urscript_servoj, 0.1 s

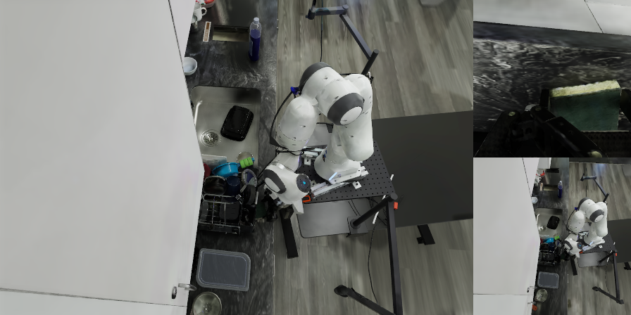R joints -2 19 22 -151 -118 163 137, 342 169 15, 34 -4 -94, 9 100 -1, 75. Camera 528 568 1369, -6 -45 -89, -99 11 1
servoj([-0.0431, 0.3396, 0.3878, -2.6433, -2.0548, 2.8424, 2.3921])
rq_move(37)

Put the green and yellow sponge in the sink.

servoj([-0.0472, 0.3842, 0.3953, -2.6150, -2.1000, 2.8264, 2.4343])
rq_move(154)
